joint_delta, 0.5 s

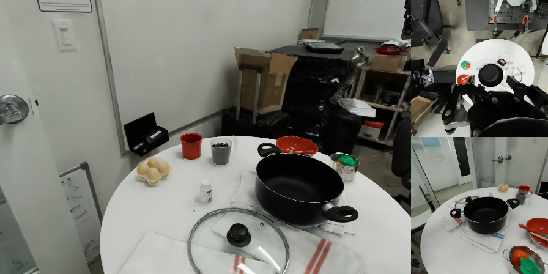R joints -8 -12 -13 -123 -7 108 -17, 434 -191 482, -10 -2 -100, 2 100 -3, 84. Camera 453 513 525, 52 -73 -45, -81 -59 1

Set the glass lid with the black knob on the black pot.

R517642563546520607572500
